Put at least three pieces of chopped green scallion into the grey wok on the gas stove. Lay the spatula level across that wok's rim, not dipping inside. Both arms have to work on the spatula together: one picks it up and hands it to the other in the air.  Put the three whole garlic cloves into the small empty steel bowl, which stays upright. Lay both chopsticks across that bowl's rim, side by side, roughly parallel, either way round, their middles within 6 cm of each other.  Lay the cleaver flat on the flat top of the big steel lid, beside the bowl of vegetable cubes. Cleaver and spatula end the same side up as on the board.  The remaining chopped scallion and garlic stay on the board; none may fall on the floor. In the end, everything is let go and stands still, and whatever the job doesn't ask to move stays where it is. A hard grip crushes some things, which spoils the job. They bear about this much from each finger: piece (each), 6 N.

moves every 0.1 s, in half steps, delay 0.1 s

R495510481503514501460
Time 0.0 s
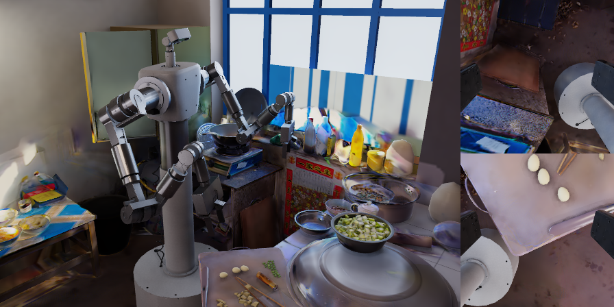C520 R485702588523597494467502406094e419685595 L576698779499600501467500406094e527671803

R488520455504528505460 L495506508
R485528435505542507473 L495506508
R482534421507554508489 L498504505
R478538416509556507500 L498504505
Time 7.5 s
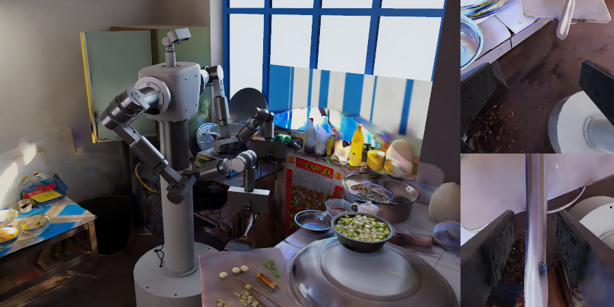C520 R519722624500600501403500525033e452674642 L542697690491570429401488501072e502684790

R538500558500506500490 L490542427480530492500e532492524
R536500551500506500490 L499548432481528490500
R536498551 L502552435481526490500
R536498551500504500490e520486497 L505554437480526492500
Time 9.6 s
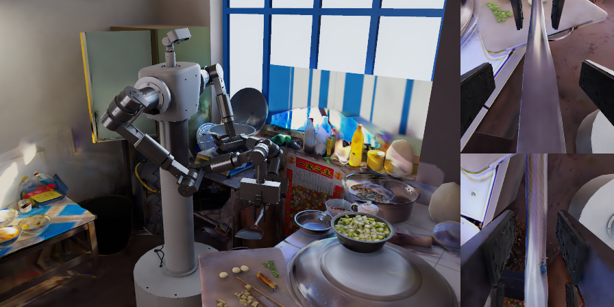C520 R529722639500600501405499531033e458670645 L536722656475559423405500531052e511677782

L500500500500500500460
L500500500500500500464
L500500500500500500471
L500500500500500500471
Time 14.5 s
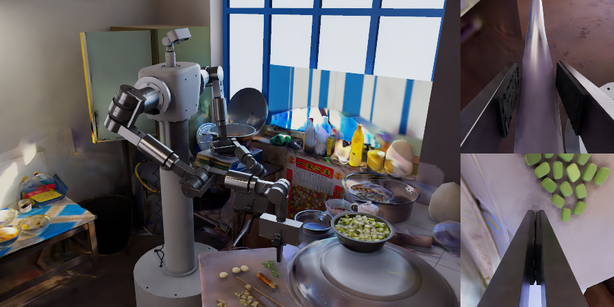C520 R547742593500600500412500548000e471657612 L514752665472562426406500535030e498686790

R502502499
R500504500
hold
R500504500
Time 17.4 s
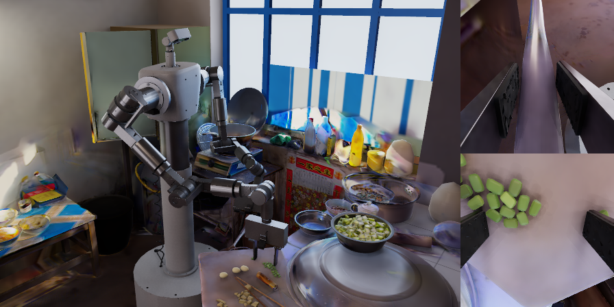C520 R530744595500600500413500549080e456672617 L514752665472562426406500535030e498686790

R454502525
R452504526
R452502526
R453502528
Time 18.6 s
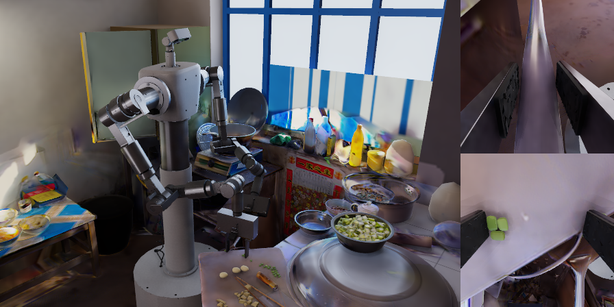C520 R503744610500600500412500548080e431687630 L514752665472562426406500535030e498686790

R456502525
R454502525
R455502527
R458502526
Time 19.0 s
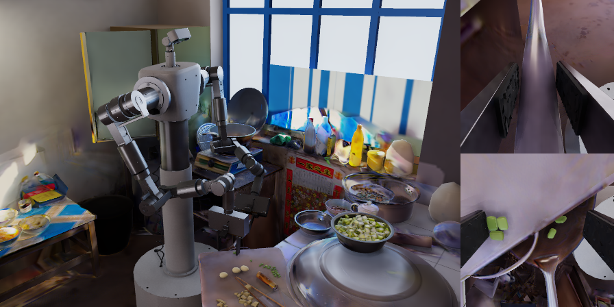C520 R493744616500600500412500548080e423689634 L514752665472562426406500535030e498686790

R461502523
R464500519
R466500519
R468502518
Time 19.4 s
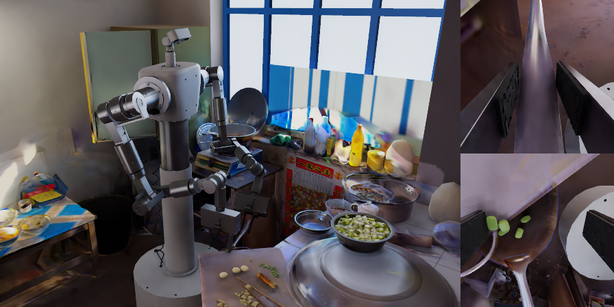C520 R486744620500600500412500548080e416691638 L514752665472562426406500535030e498686790

R466502519
R479482512
R493462505
R522464484
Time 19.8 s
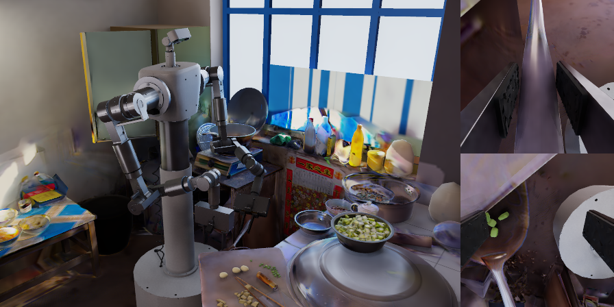C520 R481741623499600500412499548080e414691639 L514752665472562426406500535030e498686790

R545470466
R553472459
R557474458
R533486475
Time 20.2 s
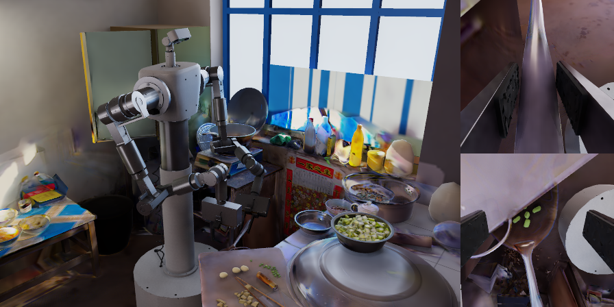C520 R492734616500600501412500548080e423689635 L514752665472562426406500535030e498686790

R508496493
hold
hold
R504496494500484500462 L510500528
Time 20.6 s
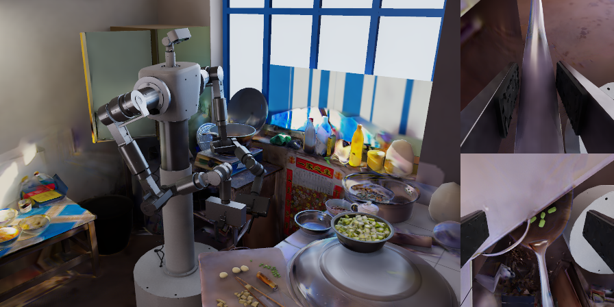C520 R493734615500600500412500548080e427688631 L514752665472562426406500535030e499686792

R508490486500466500462 L520500554
R510488479500456500481 L525502568
R511486477500452500495 L527502573
R513486476498450501500 L523478564
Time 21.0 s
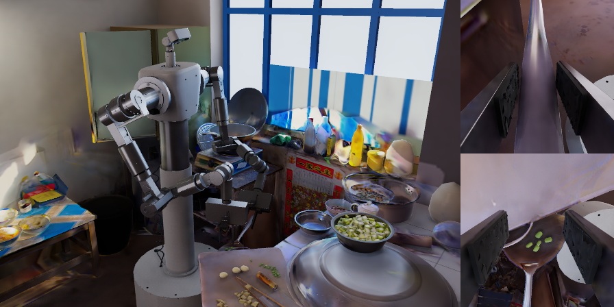C520 R495731611500600501402500518044e428688624 L520750677473562426406501535030e501687801

R515486477499450498500 L521456552
R513488476500450500500 L522432526
R513488476500450500500 L527414503500496500490
R513488476500450500500 L570412483496484499490
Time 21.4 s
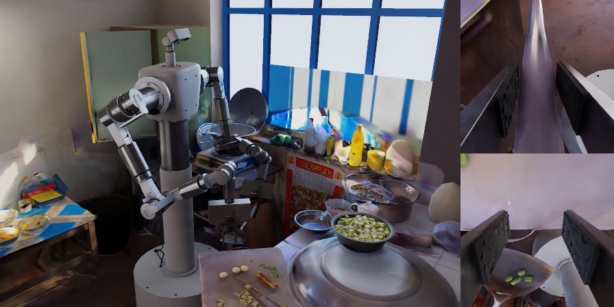C520 R498729607500600500402500478043e430686614 L524737684473562426406500534030e504686808

R512490474500450500500 L612418474494474500490
R513492476500450500500 L630414472494470500490
R513494476500450500500 L634410470494468500490
R512494474500450500500 L618420478496462499490
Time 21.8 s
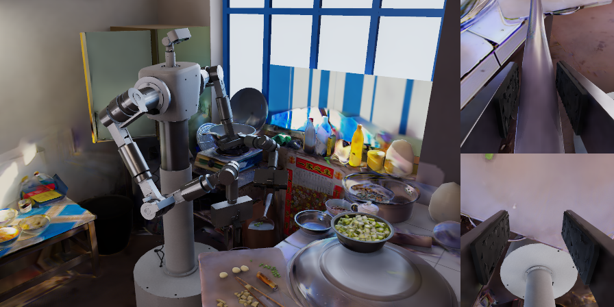C520 R500727602500600501418500442043e432684604 L550719678490558419401500512030e508683804

R514494474499450498500 L597430486497456499490
R514496476499450498500 L591432492499452498490e465510451
R514498476500450500500 L587434498502452499490
R514498474500452500500 L579434507502452499490
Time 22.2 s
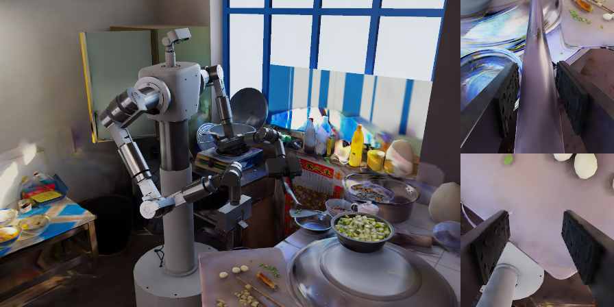C520 R503726597500600501447501415043e433680594 L570704676518558421403499477030e506683794

R514498474500452500500 L576434515499452498490
R512500474500450500500 L563440528499452498490e478500463
R514500476500450500500 L555444540501452497490e486498473
R514502476500450500500 L546448549501452497490
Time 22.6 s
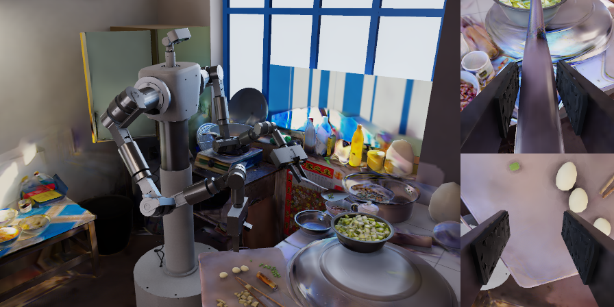C520 R505727592500600501484501401043e435677586 L586690682547558433418500443030e499683783

R514502474499450498500 L537452555500452500490
R514502474499450498500 L530456564500452500490e489496474
R512504474500450500500 L528454571502450499490e506494487
R511506479500450500500 L527454573502452499490
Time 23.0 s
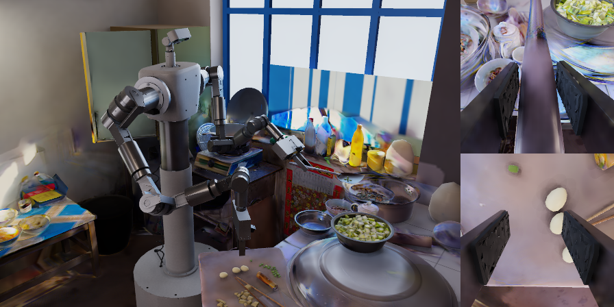C520 R508727586500600501524501403043e436673580 L592681696567559455445499416030e495682775

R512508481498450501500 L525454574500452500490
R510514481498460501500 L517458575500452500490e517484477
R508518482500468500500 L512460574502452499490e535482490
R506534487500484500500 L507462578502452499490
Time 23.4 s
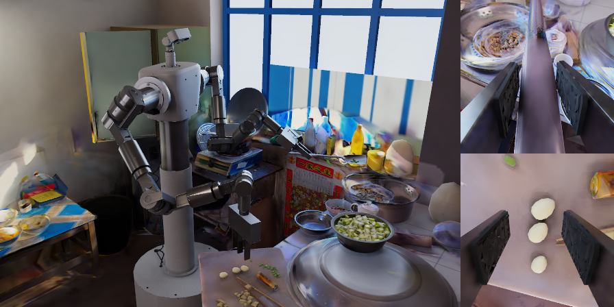C520 R510730583500600500554500416043e436671576 L596671713579559483479499402030e496679769

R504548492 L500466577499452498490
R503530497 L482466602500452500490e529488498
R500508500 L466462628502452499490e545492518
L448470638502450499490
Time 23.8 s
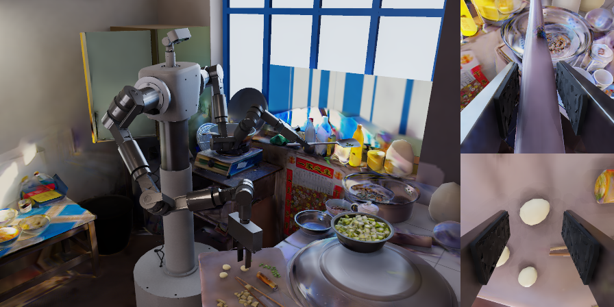C520 R511737581500600500554500416043e435671576 L593664735580559513516500401030e500676767

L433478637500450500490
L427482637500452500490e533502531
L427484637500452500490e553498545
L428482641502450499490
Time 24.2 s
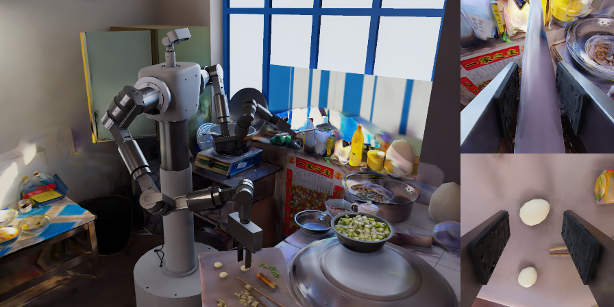C520 R511737581500600500554500416043e435671576 L577659765570558541551500414030e505676771

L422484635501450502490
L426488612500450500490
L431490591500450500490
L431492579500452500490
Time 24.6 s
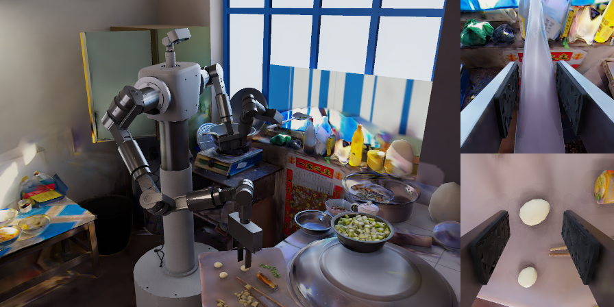C520 R511737581500600500554500416043e435671576 L561656789550559564579500439030e510675775

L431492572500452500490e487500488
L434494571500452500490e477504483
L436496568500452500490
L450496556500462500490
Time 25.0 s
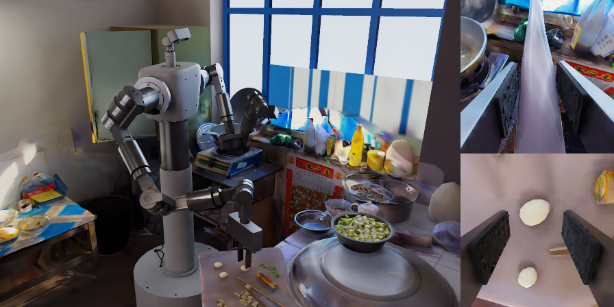C520 R511737581500600500554500416043e435671576 L547655805524558578596500471030e510674774

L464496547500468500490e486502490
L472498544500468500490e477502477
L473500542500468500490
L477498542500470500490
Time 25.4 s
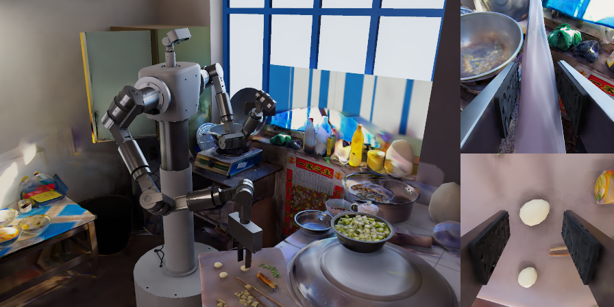C520 R511737581500600500554500416043e435671576 L540655815504559581600500495030e510674774

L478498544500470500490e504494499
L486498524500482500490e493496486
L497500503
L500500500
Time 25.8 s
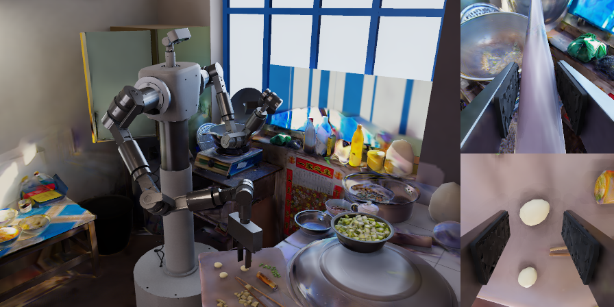C520 R511737581500600500554500416043e435671576 L537654821493559581600500509030e511674775

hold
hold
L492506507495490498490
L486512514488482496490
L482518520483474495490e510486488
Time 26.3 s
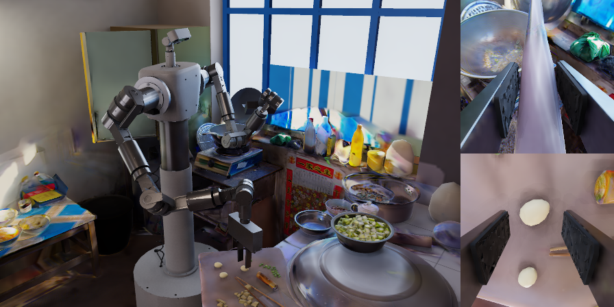C520 R511737581500600500554500416043e435671576 L535656822488562578599500515030e512673775

L477522523480470492490e510482481
L475524524478468493490
L477522523478468493490
L481522524479470495490e523476492
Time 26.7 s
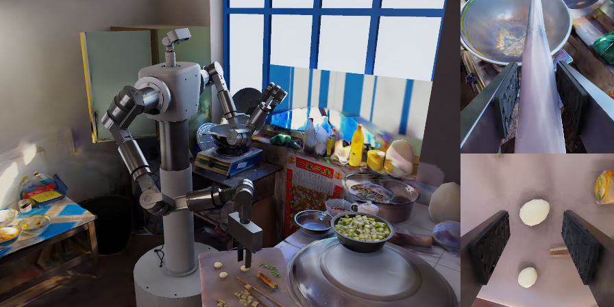C520 R511737581500600500554500416043e435671576 L530661827475574562592499538030e516669775

L485524523479470495490e521472482
L487526524473478501490
L493526528468488505490
L496528529468490505490e538468512
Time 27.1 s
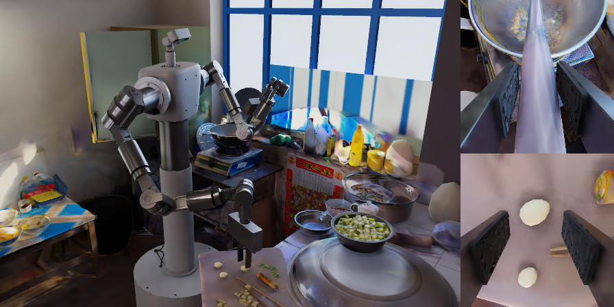C520 R511737581500600500554500416043e435671576 L528666833466584542585508552030e523664777

L500528530468490505490e538464505
L500518523468498512490
L499504520469506515490
L495496517469512520490e539460513
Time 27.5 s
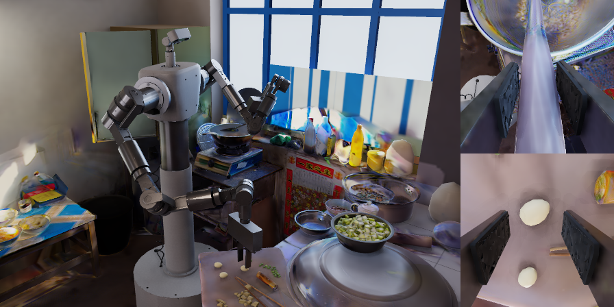C520 R511737581500600500554500416043e435671576 L527670838458588521583528549030e532658782

L497490514470518524490e538454499
L499488509470518522490
L500486511470518524490
L498486513471518526490e529464511
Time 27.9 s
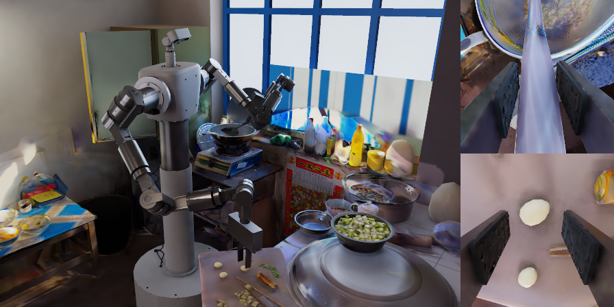C520 R511737581500600500554500416043e435671576 L527668841444582508581552527030e539651786

L501486515471520526490e529456498
L503484514472522523490
L505484515472522523490
L504486516473520525490e522468507
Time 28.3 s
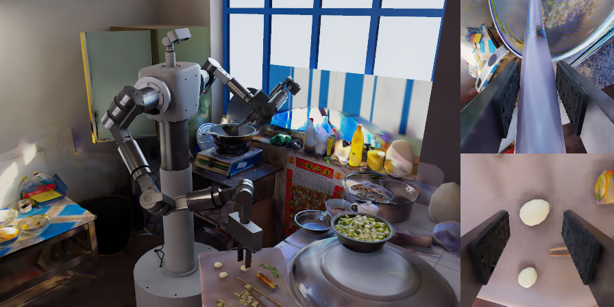C520 R511737581500600500554500416043e435671576 L527665845430572502572570500030e544645789

L504484516473520525490e523462498
L503492509484512514490
L501498504
L504504492514492493490
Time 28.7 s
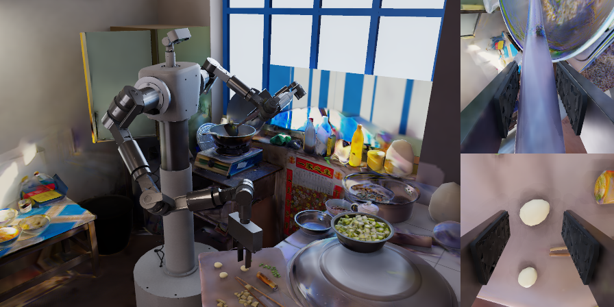C520 R511737581500600500554500416043e435671576 L528663846423563501562577485030e546641789

L507508485529484485490
L510512479534480483490
L509516478540478481490e486490443
L510516479542478480490e481492437
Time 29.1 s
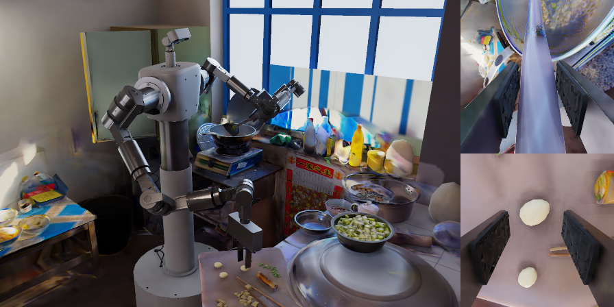C520 R511737581500600500554500416043e435671576 L530666843430571508571568515030e544641783

L510516479540478481490
L505516485540478481490
L504514492542478480490
L497516503545484484490
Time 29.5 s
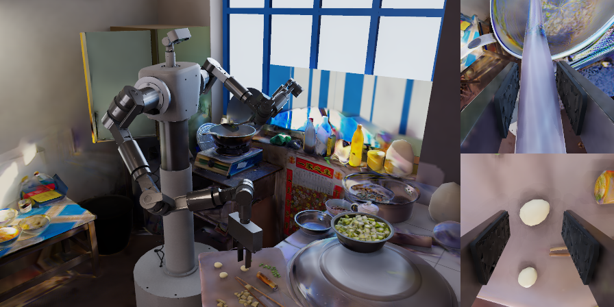C520 R511737581500600500554500416043e435671576 L532668840440577519575546548030e537644772

L491518512549492488490
L488518519550492490490
L484516527549492488490e431580508
L473522537542494491490e433590533
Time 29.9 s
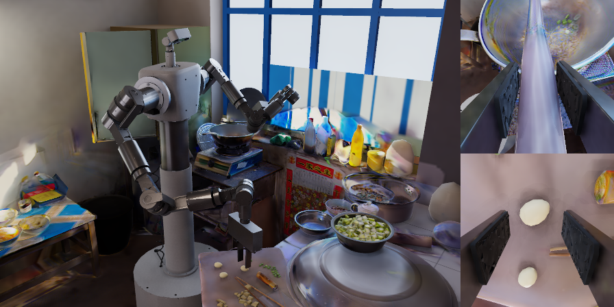C520 R511737581500600500554500416043e435671576 L530672844445571544574517565030e526655767

L464530547533494497490
L455536559524494502490
L449540565517496505490e447568564
L455538559512496504490e449564570
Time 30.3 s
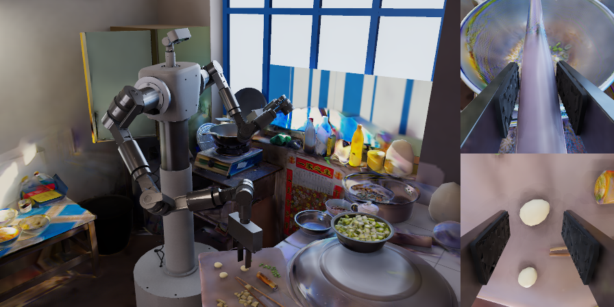C520 R511737581500600500554500416043e435671576 L521679856444562554571503570030e514669774

L461538550510496505490
L473536531507498502490
L481538518
L490522508e479518523
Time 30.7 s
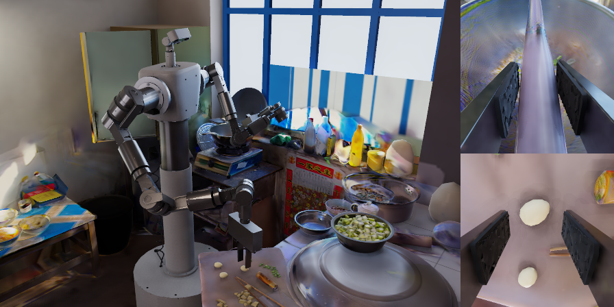C520 R511737581500600500554500416043e435671576 L515687863442559556569499572030e506678783

L496504501e490512521
hold
hold
hold
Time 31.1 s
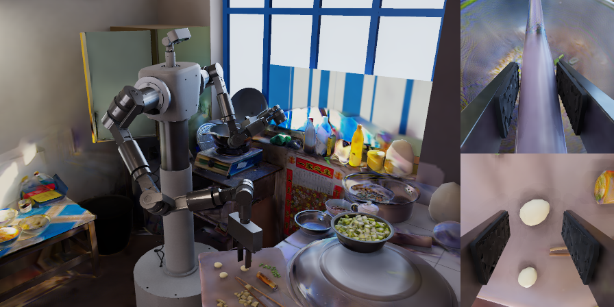C520 R511737581500600500554500416043e435671576 L514688864442558556570500572030e504680785

L500502500
L500504500
L500504500
L500504500e492510520
L500506500e492512524
L498506501
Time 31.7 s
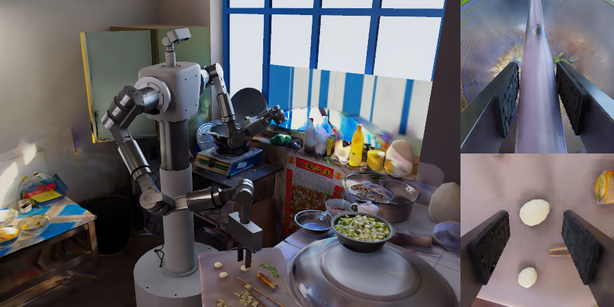C520 R511737581500600500554500416043e435671576 L515689864442559556570500572030e503680787

L500504500
L500504500
L500506500e495506515
L500506500e494508517
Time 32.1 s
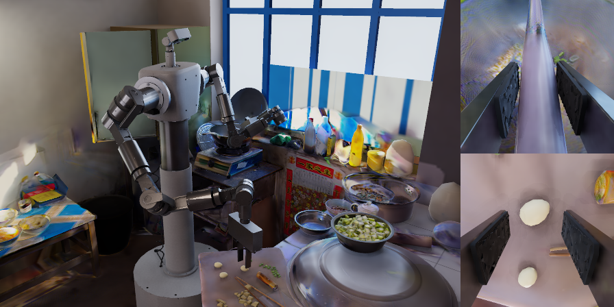C520 R511737581500600500554500416043e435671576 L515690864442559556569500572030e502681788

L500504500
L500504500
L500504500
L500506500
